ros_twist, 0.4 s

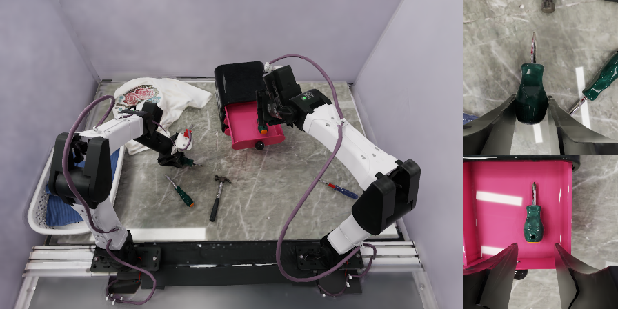R 380 -126 227, 68 11 -72, 16 -99 1, 46. L 312 159 70, -10 -70 -71, -99 15 -1, 35. Camera -123 9 860, 50 -2 -86, -2 -100 2

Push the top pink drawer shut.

right_twist: {linear: {x: 0.000, y: 0.000, z: 0.000}, angular: {x: 0.00, y: 0.00, z: 0.00}}
right_gripper: {position: 0.046}
left_twist: {linear: {x: 0.012, y: -0.058, z: 0.089}, angular: {x: -0.01, y: 0.10, z: 0.69}}
left_gripper: {position: 0.000}
